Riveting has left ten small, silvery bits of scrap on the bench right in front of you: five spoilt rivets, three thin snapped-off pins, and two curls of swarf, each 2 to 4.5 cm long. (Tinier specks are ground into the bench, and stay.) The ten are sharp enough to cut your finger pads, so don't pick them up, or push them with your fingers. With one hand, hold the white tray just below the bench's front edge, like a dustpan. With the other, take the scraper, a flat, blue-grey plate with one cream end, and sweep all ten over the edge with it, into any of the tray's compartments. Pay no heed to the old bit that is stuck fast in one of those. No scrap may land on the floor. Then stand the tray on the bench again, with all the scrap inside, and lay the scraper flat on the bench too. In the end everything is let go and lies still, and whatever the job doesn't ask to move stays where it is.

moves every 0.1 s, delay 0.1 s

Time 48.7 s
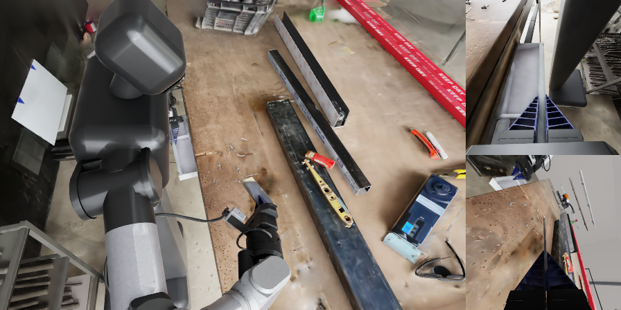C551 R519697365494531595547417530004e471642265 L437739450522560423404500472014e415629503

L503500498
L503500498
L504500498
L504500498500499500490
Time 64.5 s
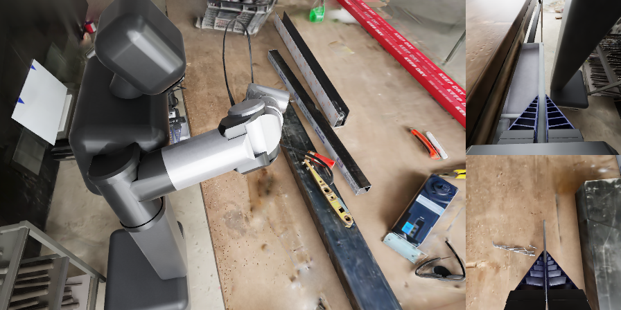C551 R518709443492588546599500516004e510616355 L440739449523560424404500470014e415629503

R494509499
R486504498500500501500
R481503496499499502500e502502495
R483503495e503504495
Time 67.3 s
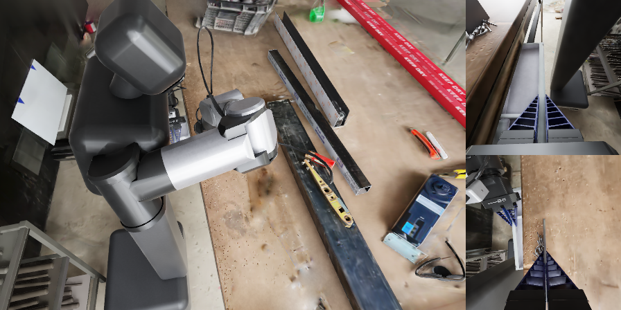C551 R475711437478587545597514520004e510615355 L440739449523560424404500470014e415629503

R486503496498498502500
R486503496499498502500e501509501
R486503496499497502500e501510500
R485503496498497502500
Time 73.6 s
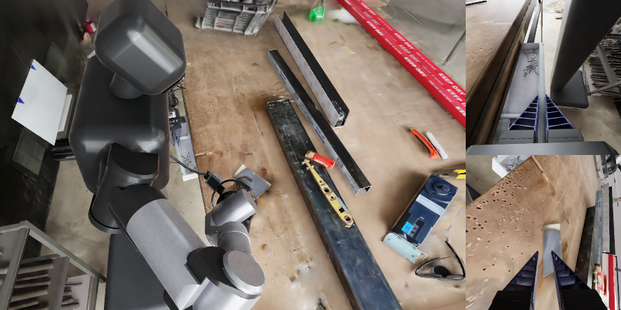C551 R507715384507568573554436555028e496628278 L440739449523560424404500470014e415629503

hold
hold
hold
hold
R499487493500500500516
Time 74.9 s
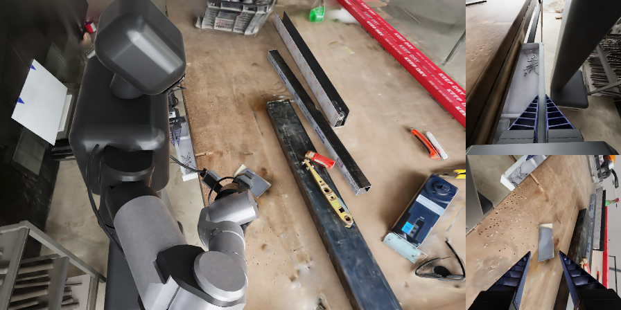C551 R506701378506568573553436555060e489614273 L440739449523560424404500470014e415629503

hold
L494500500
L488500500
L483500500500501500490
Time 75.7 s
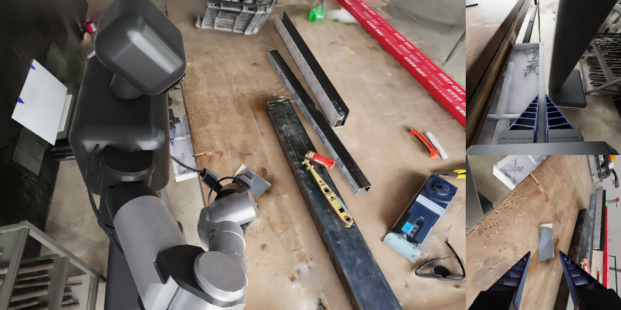C551 R506701378506568573554436555060e489614273 L432739448523560423404501472014e413629503

L483502503
L488502503
L488502503500501501490
L485502503
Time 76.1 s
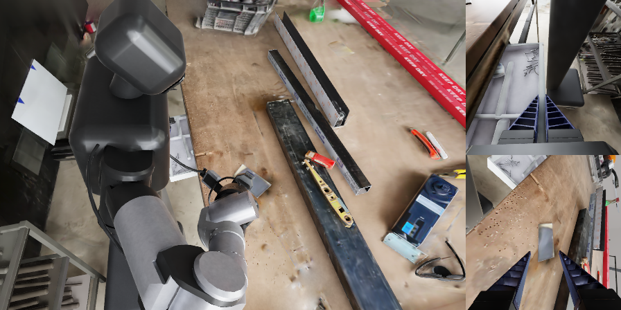C551 R506701378506568573554436555060e489614273 L428739448522559423404501473014e412629503

L480502503501502501490
L480501503
L482498503501502501490
L483495503
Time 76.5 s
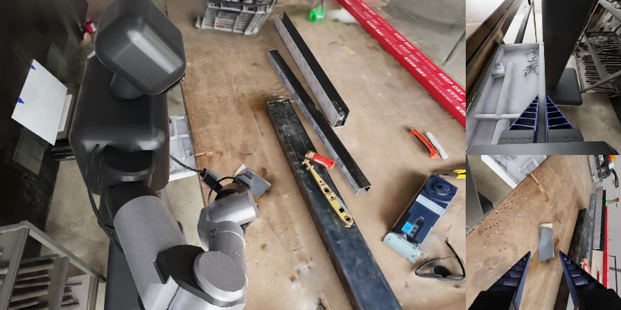C551 R506701378506568573554436555060e489614273 L423739448521559422403501475014e411629502

L484492503
L488495502
L493492502
L496488502
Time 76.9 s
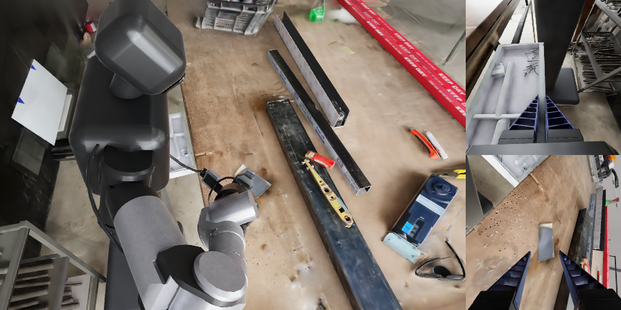C551 R506701378506568573554436555060e489614273 L418737448520560422403501476014e410626502

L497485502
L497485502
L497486502
L497490502
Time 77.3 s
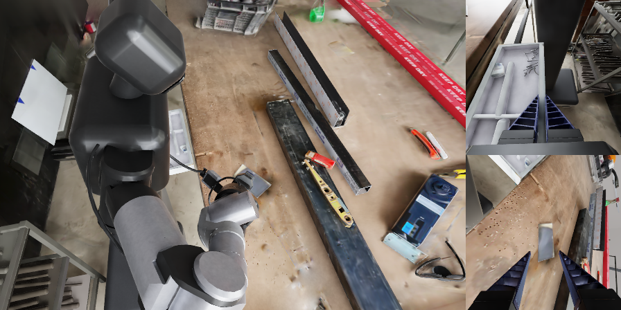C551 R506701378506568573554436555060e489614273 L418730448520560422403501476014e412620503

L497489502
L497487502
L497486502
L498486502
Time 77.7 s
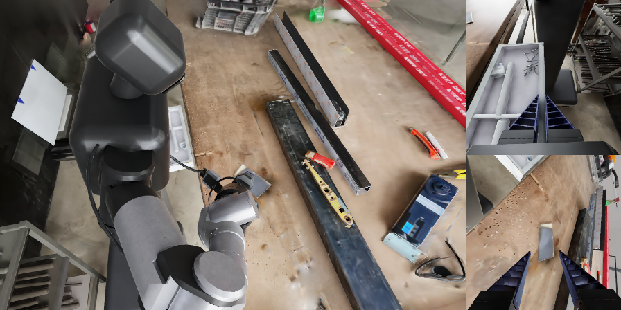C551 R506701378506568573554436555060e489614273 L418725448520560422403501476014e414616503

L497485502
L497489501
L496489501
L496487502
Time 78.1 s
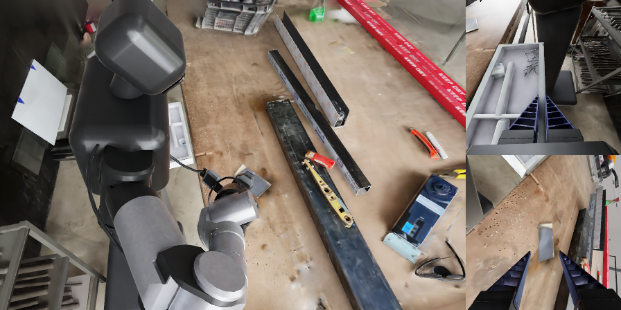C551 R506701378506568573554436555060e489614273 L419720448520560422403501476014e417611502

L496486502
L496486501
L496485501
L496489502
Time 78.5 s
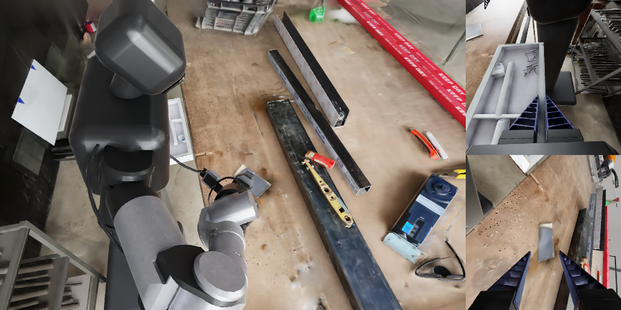C551 R506701378506568573554436555060e489614273 L419715448520560422403501476014e419607502

L500491503
L504491504
L506490504
L508490504
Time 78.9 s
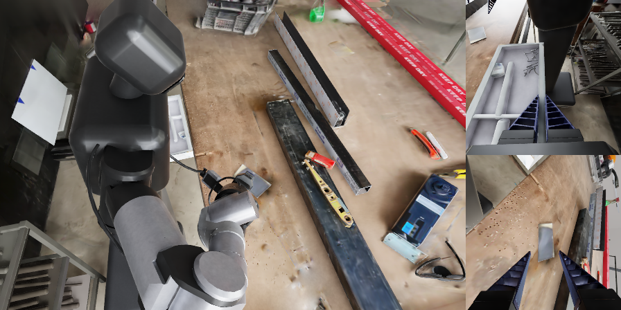C551 R506701378506568573554436555060e489614273 L420711449520560422403500476014e422603501

L510494505
L512499505
L513501505
L512501506
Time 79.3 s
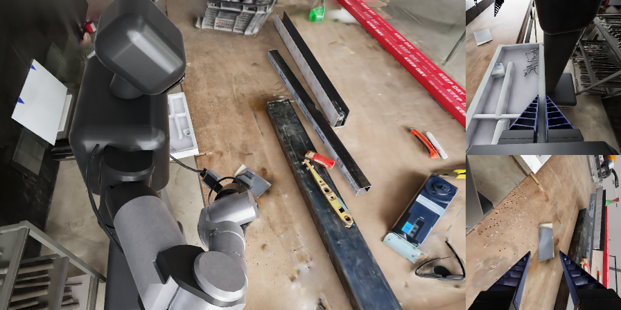C551 R506701378506568573554436555060e489614273 L426709450520559422403500475014e424600500

L512501507
L512501507
L512502508
L512502508
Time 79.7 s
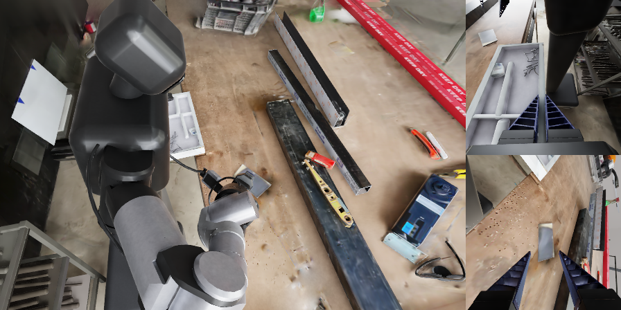C551 R506701378506568573554436555060e489614273 L431709451520559422403500475014e425599500

L513502508
L513502507
L513502508
L513502508
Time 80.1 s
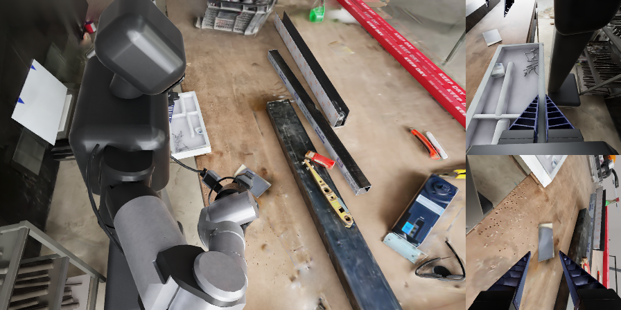C551 R506701378506568573554436555060e489614273 L437709452520559422403500476014e425599500

L507502507
L507502506
L510502506
L514502507
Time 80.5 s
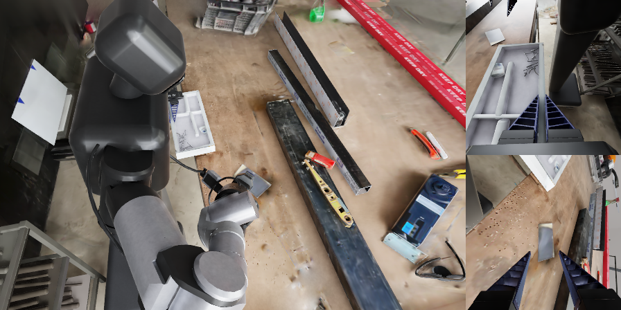C551 R506701378506568573554436555060e489614273 L441709453519559422403500476014e426599500

L514503508
L514503508
L514502507
L508502506
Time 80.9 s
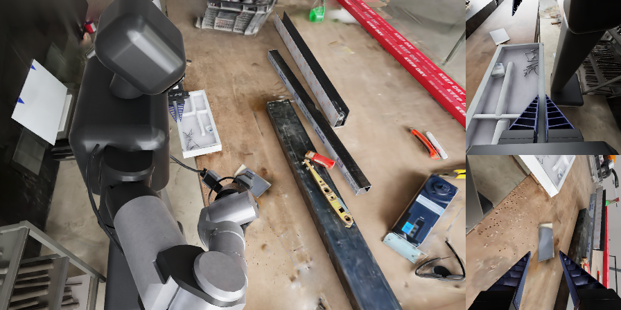C551 R506701378506568573554436555060e489614273 L447709455519559422403500476014e426600500

L509502506
L511502507
L514502507
L511502507
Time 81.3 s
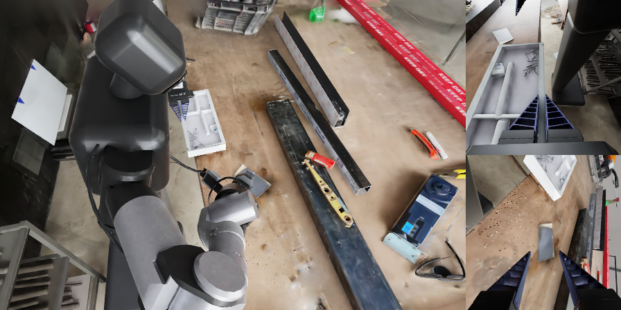C551 R506701378506568573554436555060e489614273 L451709456519560422403500476014e425601500

L511501506
L510501506
L509501506
L508502506
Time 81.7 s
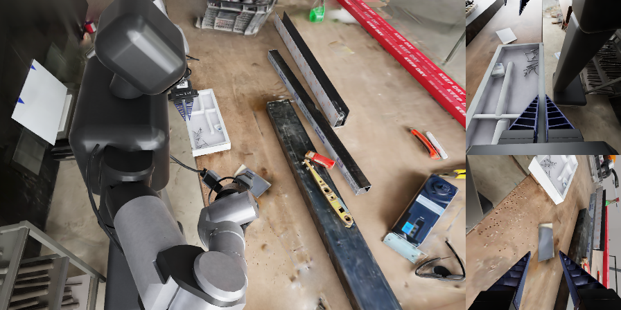C551 R506701378506568573554436555060e489614273 L454710457519560422403500476014e425602501

L506502505
L505502504
L505503505
L506503505
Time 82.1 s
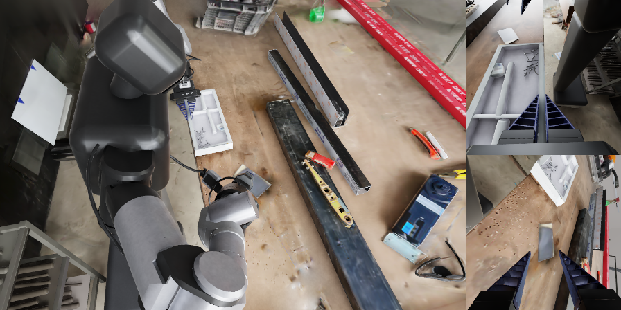C551 R506701378506568573554436555060e489614273 L457710458519559422403500476014e425603501

L506503505
L505503505
L504503505
L504503505
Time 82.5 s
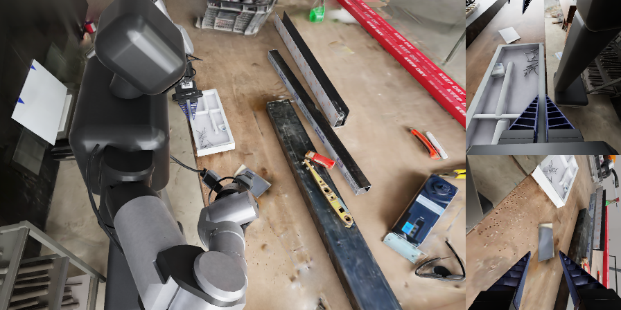C551 R506701378506568573554436555060e489614273 L459711458519560422403500476014e424605502

L504503504
L504502504
L502503504
L501504504
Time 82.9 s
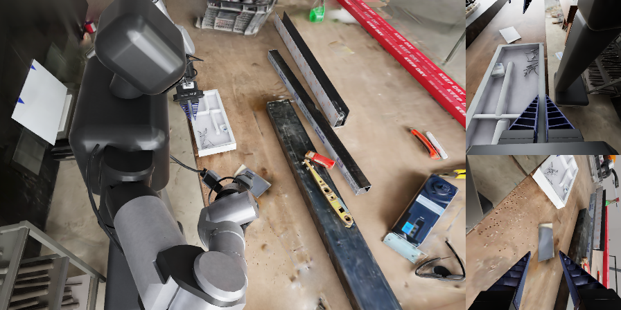C551 R506701378506568573554436555060e489614273 L460711458519559422403500476014e424606502

L501505504
L502505505
L502505505
L501505504
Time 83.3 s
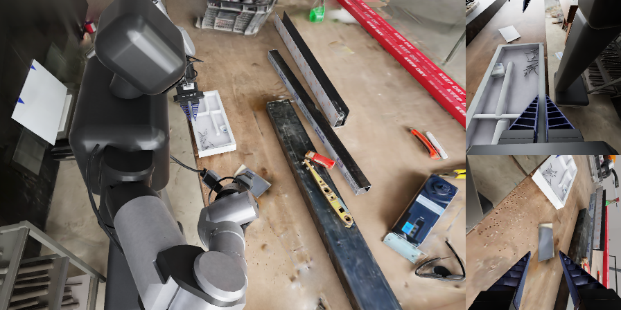C551 R506701378506568573554436555060e489614273 L460713458519559422403500476014e423608502

L501505504
L501504504
L502503505
L501502505
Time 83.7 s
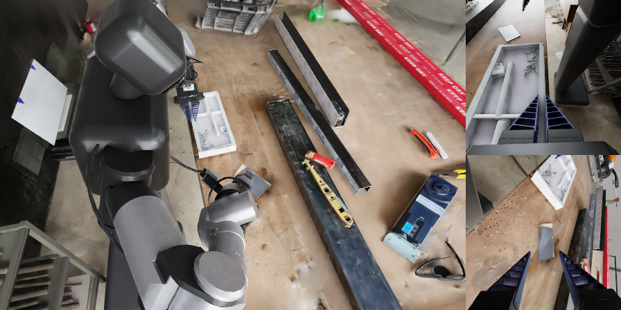C551 R506701378506568573554436555060e489614273 L460714458519559422403500477014e422609503

L501501504
L501501504
L500501504
L500501503
L500501502
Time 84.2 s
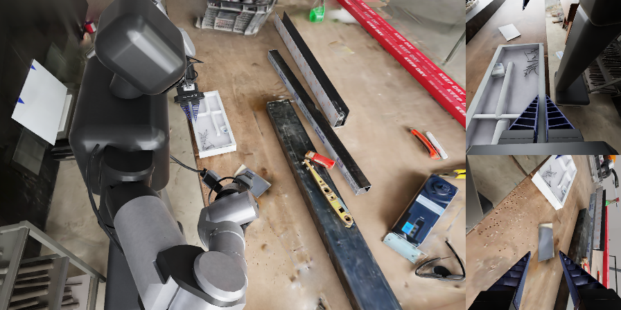C551 R506701378506568573554436555060e489614273 L460714459519560422403500476014e422609503

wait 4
L500500501500501501517
L500500501500501501517
L501500500500500499513
hold
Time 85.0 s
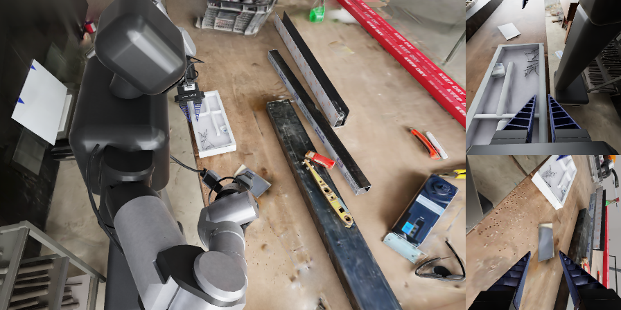C551 R506701378506568573554436555060e489614273 L461714459519560422403501477029e423609503

L498501499
hold
hold
L500494501500500500516
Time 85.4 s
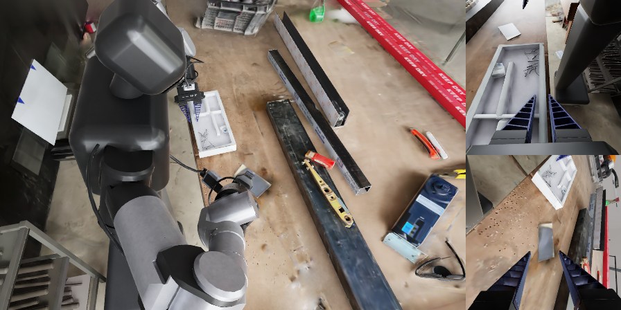C551 R506701378506568573554436555060e489614273 L460714459519560422403500477029e423608502

L499489502500500500516
L498486503500500500509
L498486503
L498490502
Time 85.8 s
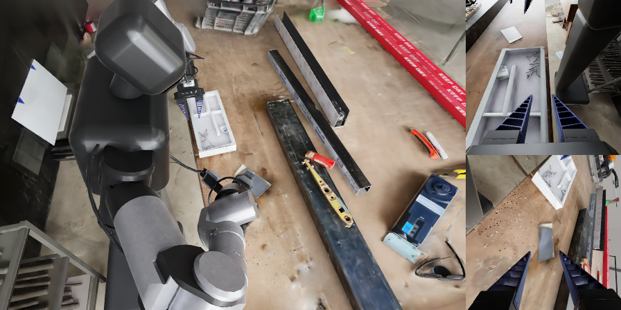C551 R506701378506568573554436555060e489614273 L460709460519560422403501477043e425603501

L498490502500500501516
L498487502500500501516
L498486503500500500509
L499486503
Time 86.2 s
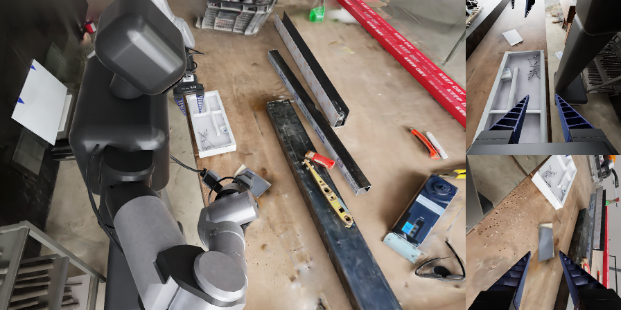C551 R506701378506568573554436555060e489614273 L459704461519560422403500477058e427599499

L499490502
L500495501
hold
hold
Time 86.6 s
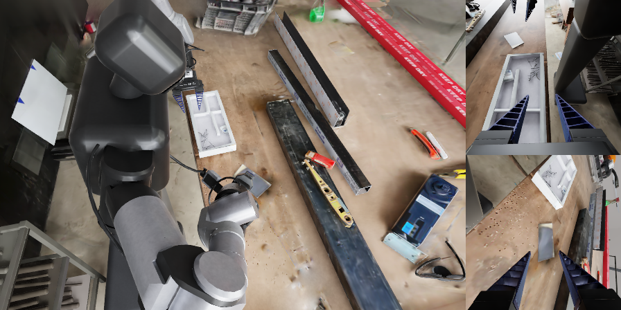C551 R506701378506568573554436555060e489614273 L459702462519560422403500477058e428596498

hold
hold
hold
hold
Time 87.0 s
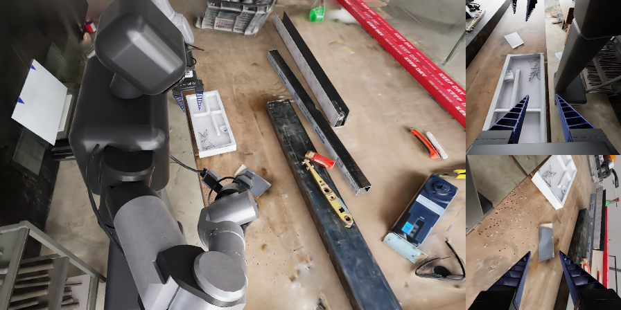C551 R506701378506568573554436555060e489614273 L459701462519560422403500477058e428596498

hold
hold
hold
hold
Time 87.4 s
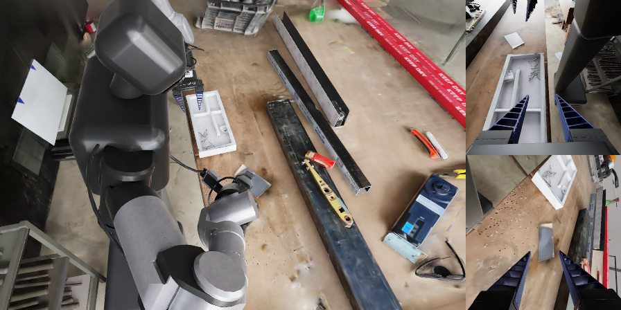C551 R506701378506568573554436555060e489614273 L459701462519560422403500477058e428596498

hold
hold
hold
hold
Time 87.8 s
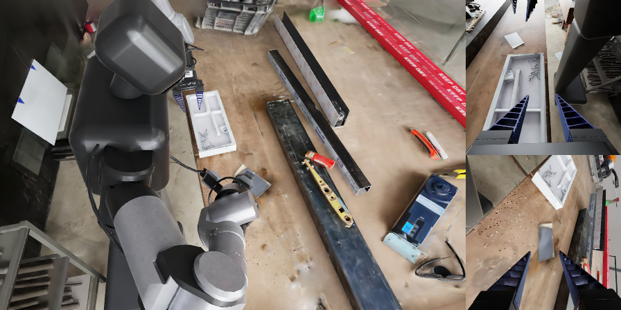C551 R506701378506568573554436555060e489614273 L459701462519560422403500477058e428596498

done
